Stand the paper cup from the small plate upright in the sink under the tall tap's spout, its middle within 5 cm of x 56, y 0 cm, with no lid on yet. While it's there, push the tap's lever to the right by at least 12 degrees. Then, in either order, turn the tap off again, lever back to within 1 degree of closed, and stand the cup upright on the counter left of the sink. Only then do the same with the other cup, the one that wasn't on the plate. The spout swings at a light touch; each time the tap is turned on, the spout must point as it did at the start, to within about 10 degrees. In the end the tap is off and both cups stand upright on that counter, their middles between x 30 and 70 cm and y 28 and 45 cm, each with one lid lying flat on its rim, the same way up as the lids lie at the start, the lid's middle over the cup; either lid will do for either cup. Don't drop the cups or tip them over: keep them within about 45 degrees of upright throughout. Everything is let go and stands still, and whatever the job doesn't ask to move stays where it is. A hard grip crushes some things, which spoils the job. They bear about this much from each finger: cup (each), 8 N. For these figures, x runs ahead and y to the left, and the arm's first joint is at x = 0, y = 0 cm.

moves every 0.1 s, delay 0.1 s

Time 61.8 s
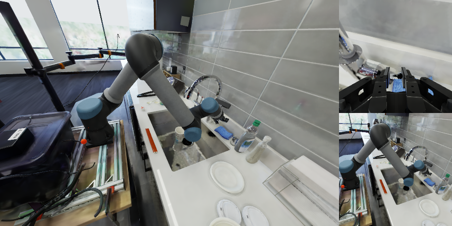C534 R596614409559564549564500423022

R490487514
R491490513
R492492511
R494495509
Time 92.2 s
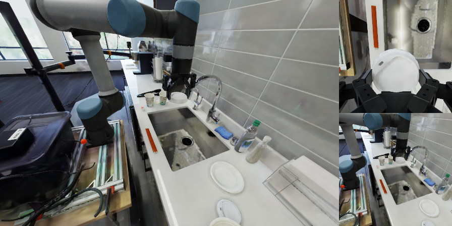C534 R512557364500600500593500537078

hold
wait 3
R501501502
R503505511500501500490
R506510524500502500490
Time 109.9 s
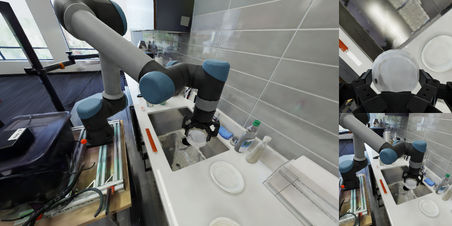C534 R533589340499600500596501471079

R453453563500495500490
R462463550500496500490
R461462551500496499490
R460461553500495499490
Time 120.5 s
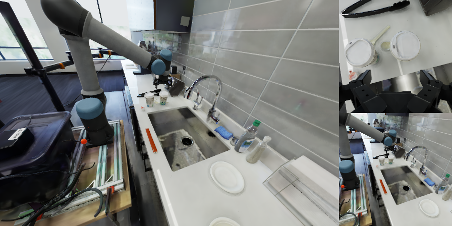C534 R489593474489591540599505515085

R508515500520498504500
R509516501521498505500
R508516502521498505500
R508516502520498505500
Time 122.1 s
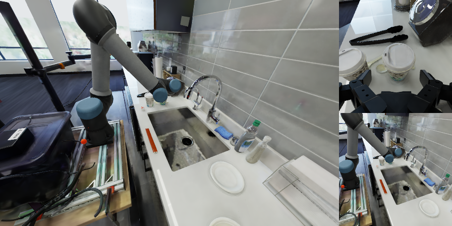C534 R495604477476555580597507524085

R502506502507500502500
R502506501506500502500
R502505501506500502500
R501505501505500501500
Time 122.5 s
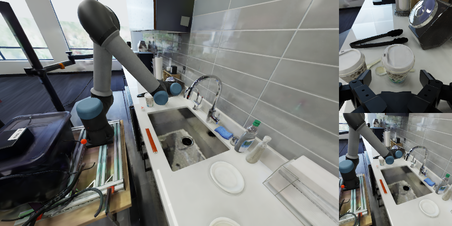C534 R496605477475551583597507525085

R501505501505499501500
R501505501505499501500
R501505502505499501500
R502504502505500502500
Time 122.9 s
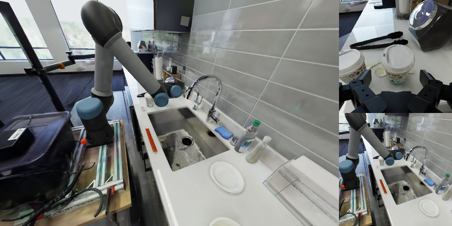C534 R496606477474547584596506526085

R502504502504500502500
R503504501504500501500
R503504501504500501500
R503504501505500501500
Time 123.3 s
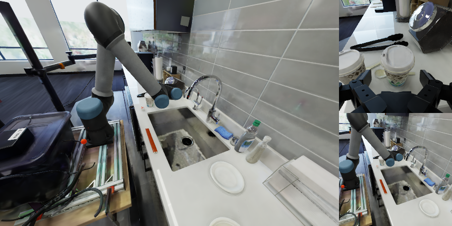C534 R496607478474544586596506526085

R502503501504500501500
R502502501503500501500
R502501501
hold
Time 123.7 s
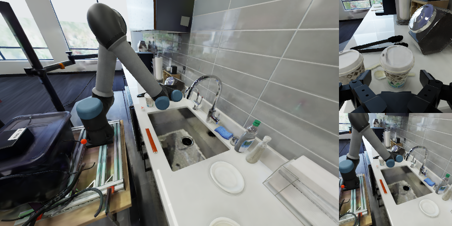C534 R496608478473541587596506526085

hold
hold
hold
hold
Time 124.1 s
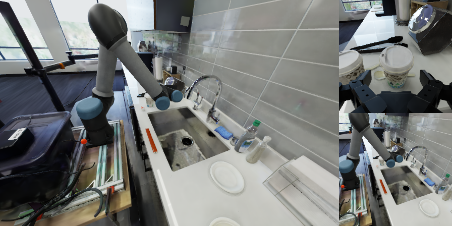C534 R497608478473540587596507526085

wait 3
R499504502500500501500
R498507505501500502500
R497511507
R496513509
R496514510
R495514511
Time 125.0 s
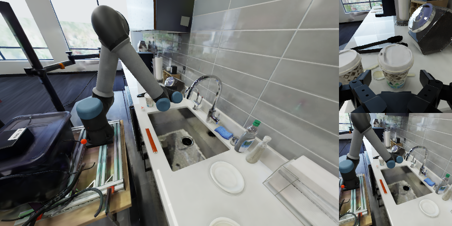C534 R496610480473539588596508526085

R495515511
R495515512
R494515512
R494515513
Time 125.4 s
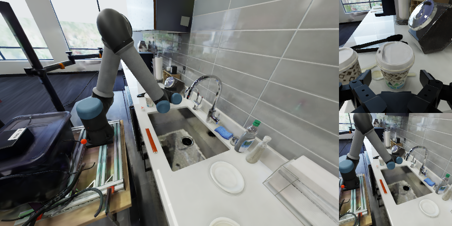C534 R496614482473539588596508526085

R493514513
R493513514
R493512514
R493511515
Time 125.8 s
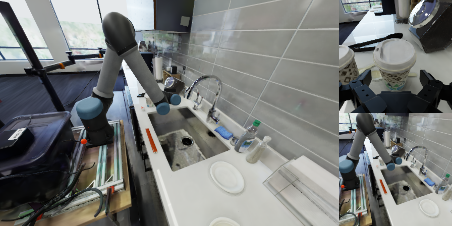C534 R495617485473539588596508526085

R493510516
R492509516
R492508517
R492508517
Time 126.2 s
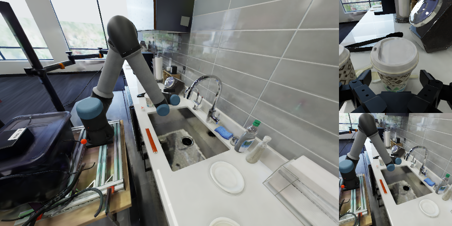C534 R494619489473539588596508526085

R492508517
R493507516
R494506513
R495504510
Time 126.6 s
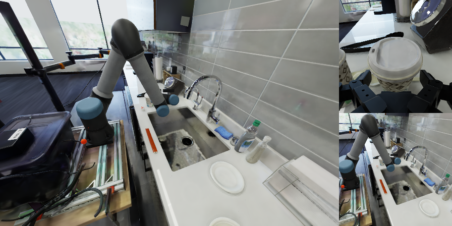C534 R492621493473539588596508526085

R496503507
R497501505500499500492
R498501503500499500492
R498500503500499500492
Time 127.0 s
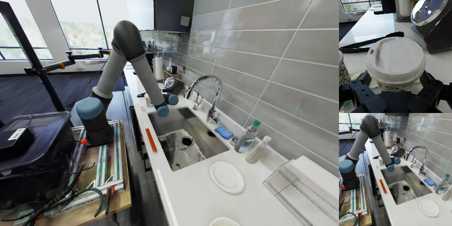C534 R492622494473539588596508527081

R499500502
R499498502
R499497501
R499493500
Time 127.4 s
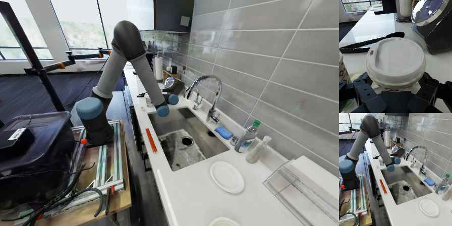C534 R491621495472539588596508527077

R500490500
R501488498498502498500
R503487497496503497500
R503489496495503496500
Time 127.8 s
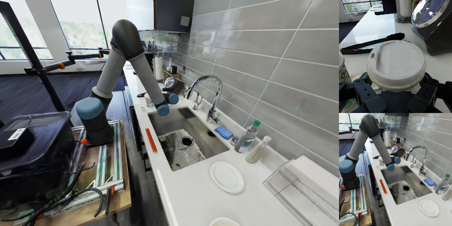C534 R492619494473540588596508526077

R503492496495503495500
R503494496495503496500
R503496496495503496500
R502497496496503496500
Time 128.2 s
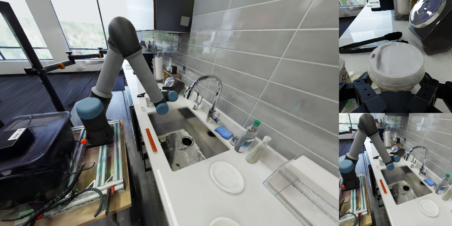C534 R493618494476544586597506524077

R502498497496503497500
R501499497497503497500
R501500497496502497500
R502500496496502497500
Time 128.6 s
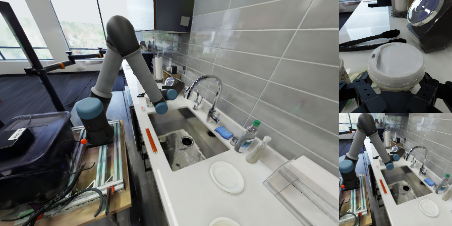C534 R493617493480548586598504521077

R502500496496502496500
R502500496496502496500
R502500496496503496500
R502501497497503497500
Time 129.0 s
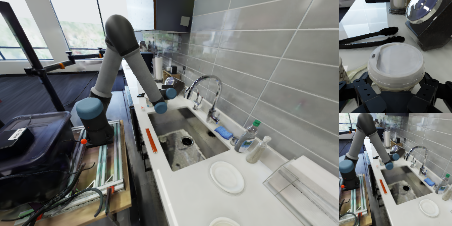C534 R494618492482551584598502520077

R501500497497502498500
hold
hold
hold
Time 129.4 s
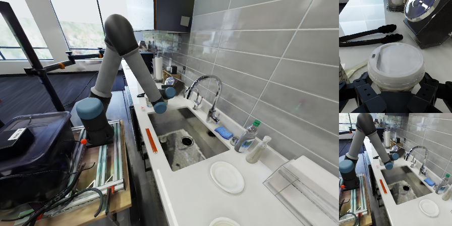C534 R495618492484553583598501518077

hold
hold
hold
hold
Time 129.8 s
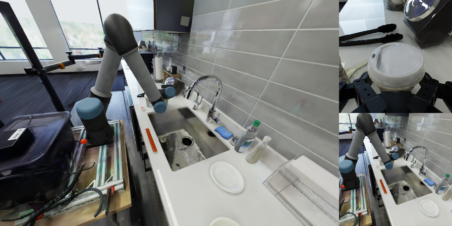C534 R494618491485553583598500518077

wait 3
R500503500
R500505499
R501507498
R501508498
R501509498
R501509498
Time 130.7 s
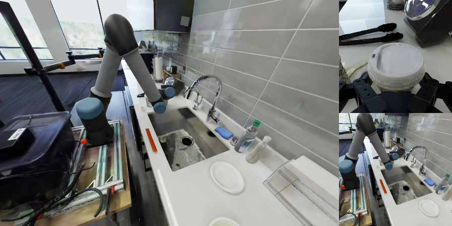C534 R494619491485554583598500518077

R501509499
R500508499
R500507499
R500506499
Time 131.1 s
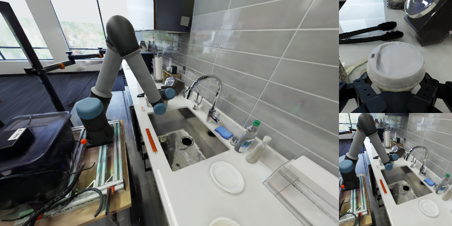C534 R494621491485554583598500518077

R501505499
R501504499
R501503499501500500508
R501502499501500500508
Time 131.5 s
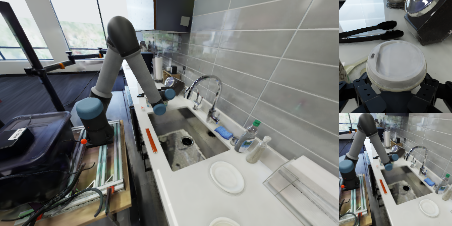C534 R494621491485553583598500518077

R501502499501500500508
R501502499500500500508
R502496491
R503491484
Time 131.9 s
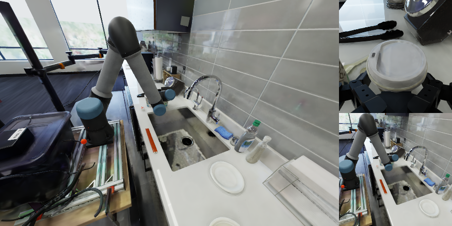C534 R494622491485553583598500518085

R504485476
R505480470
R505474466499501500500
R504470463498501499500
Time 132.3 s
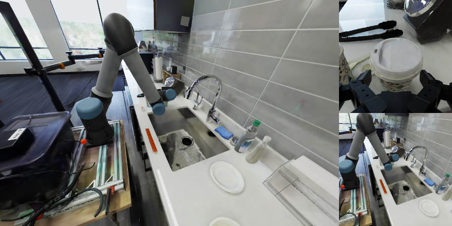C534 R496619485485553583598500518085

R498460464493504499500
R492452466488506498500
R488451473485508498500
R486453479484508498500
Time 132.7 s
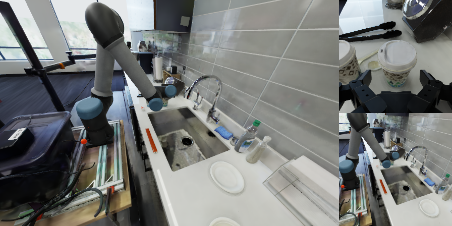C534 R495609476488558580599500515085

R489465487487506498500
R492477492491504499500
R495487496495502499500
R496493498
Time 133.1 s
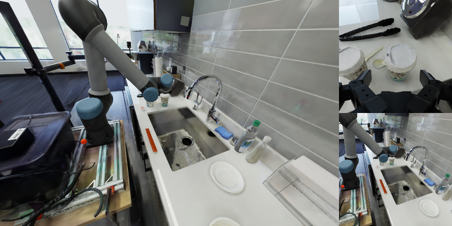C534 R493601473492566575600500510085

R498496499
R498497500
R498498500
hold
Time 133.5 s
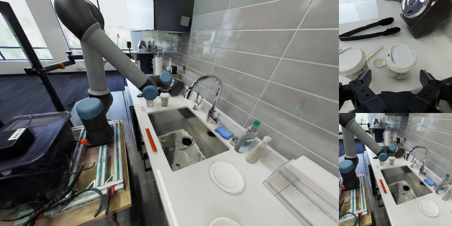C534 R493600473493567574600500509085

hold
hold
hold
hold
